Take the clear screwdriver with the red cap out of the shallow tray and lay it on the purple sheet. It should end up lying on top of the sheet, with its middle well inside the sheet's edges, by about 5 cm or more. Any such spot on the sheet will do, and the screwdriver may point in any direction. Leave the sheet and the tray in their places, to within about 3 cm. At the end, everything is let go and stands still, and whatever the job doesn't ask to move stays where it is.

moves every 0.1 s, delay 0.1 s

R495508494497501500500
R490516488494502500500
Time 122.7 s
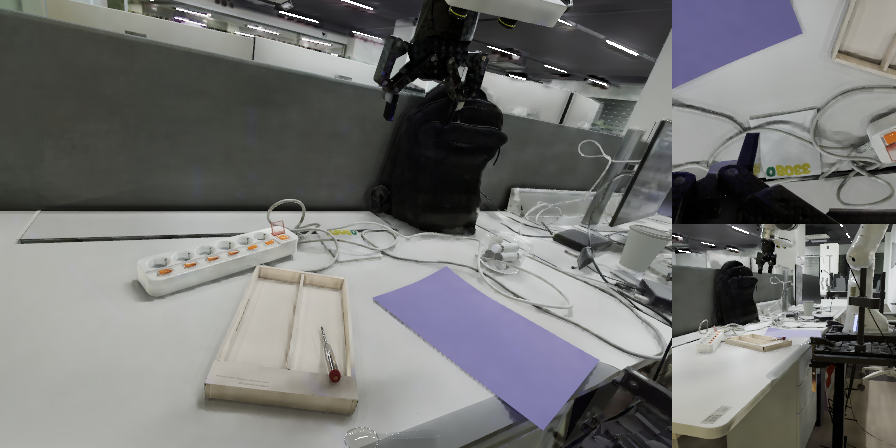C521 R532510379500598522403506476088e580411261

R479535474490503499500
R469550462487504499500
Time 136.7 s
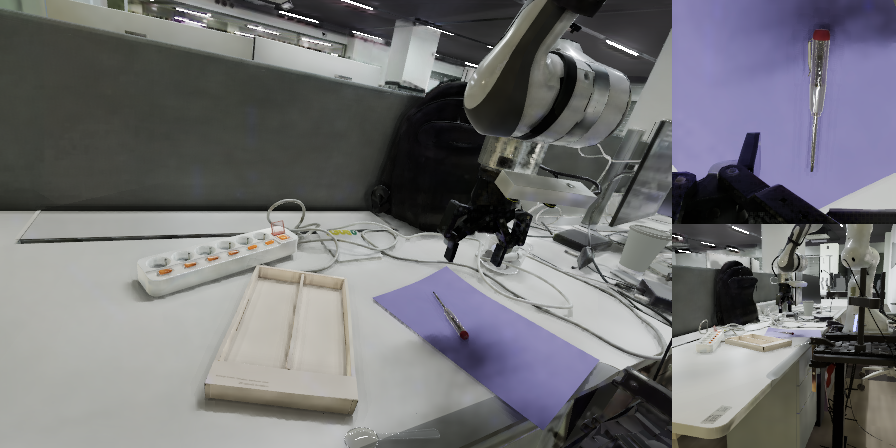C521 R571563380500600499401500487088e576415298

R499496496
R499498498
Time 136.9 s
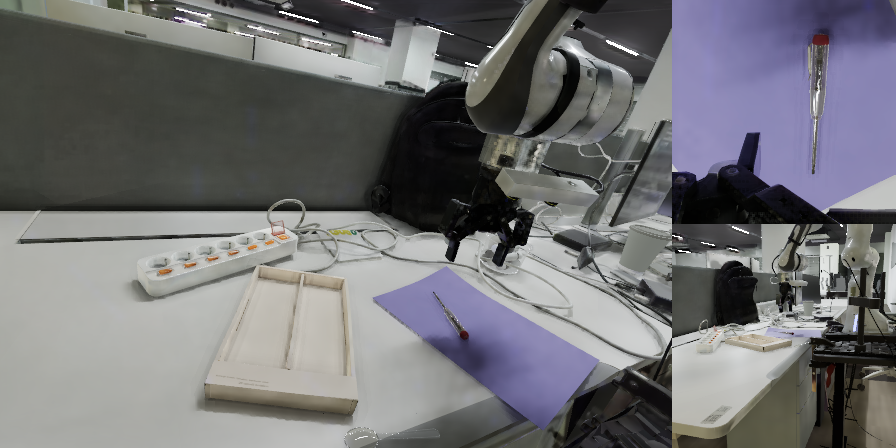C521 R571562379500600499401500488088e576415297

hold
hold
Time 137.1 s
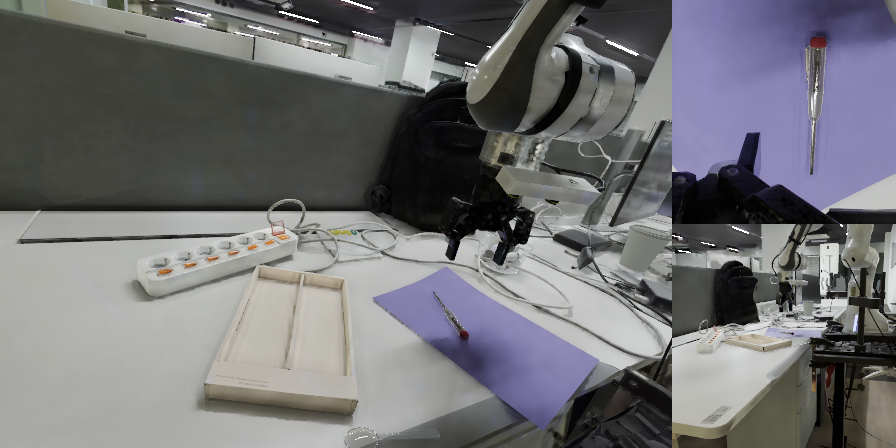C521 R571562378500600499401500488088e576414296

hold
hold
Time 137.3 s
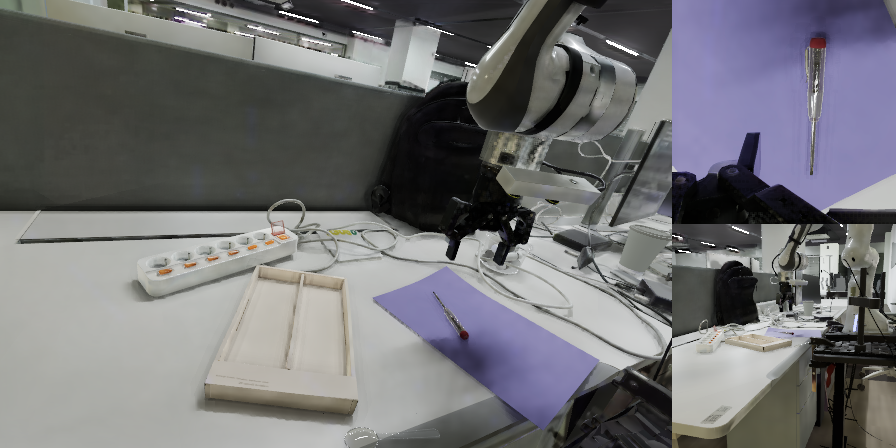C521 R571562378500600499401500488088e576414296

hold
hold
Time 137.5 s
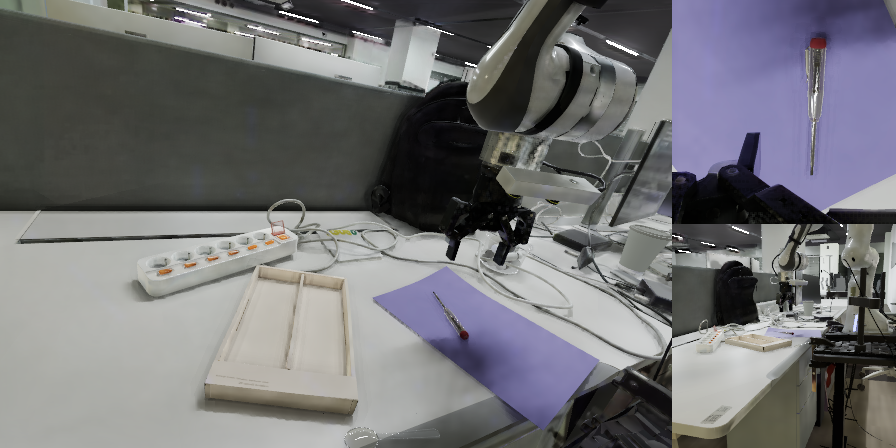C521 R571562378500600499401500488088e576414296

hold
hold
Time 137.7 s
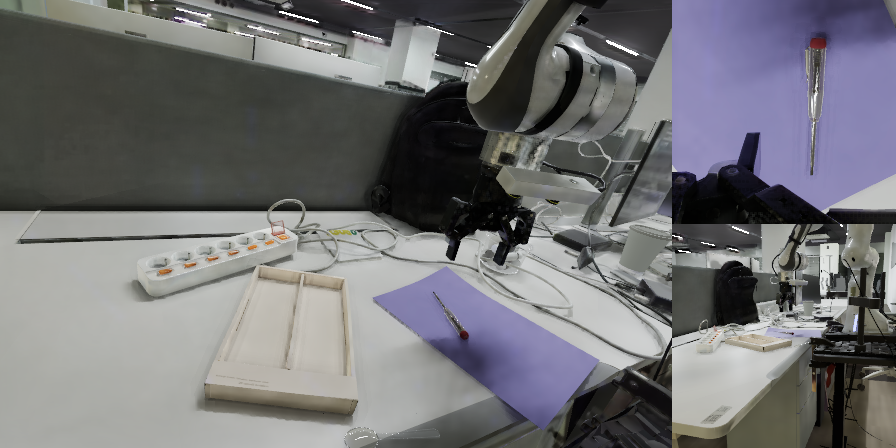C521 R571562378500600499401500488088e576414296

hold
hold
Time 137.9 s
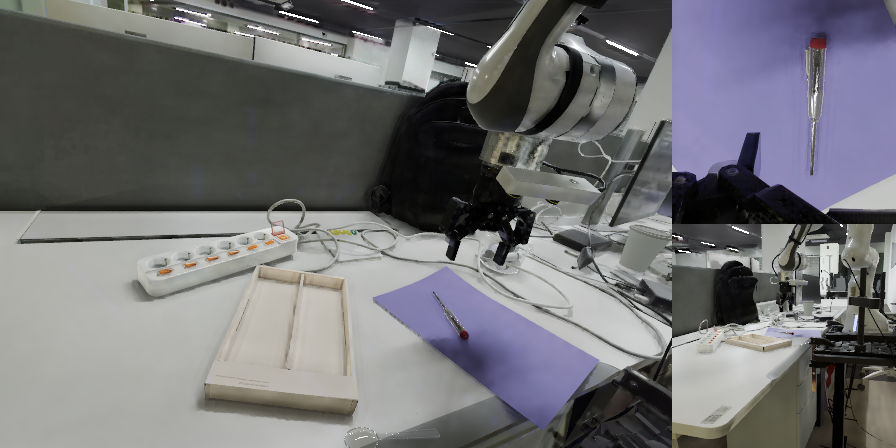C521 R571562378500600499401500488088e576414296

hold
hold
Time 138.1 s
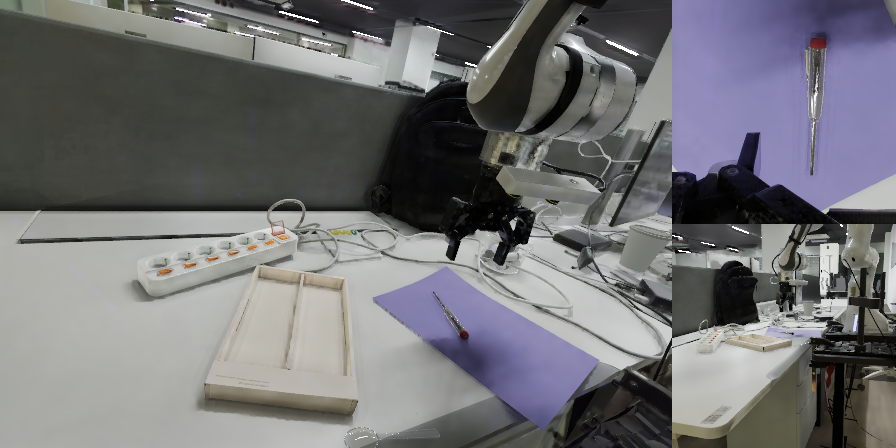C521 R571562378500600499401500488088e576414296

hold
hold
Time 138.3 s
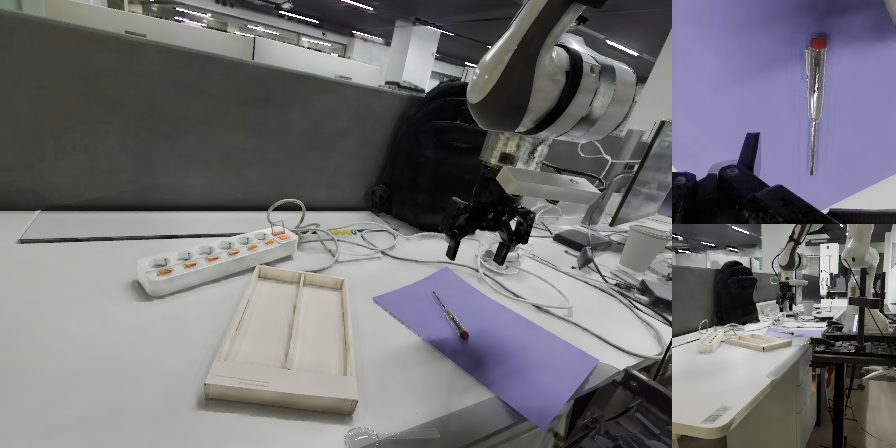C521 R571562378500600499401500488088e576414296

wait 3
R500500502
R500500502
R500500502
done
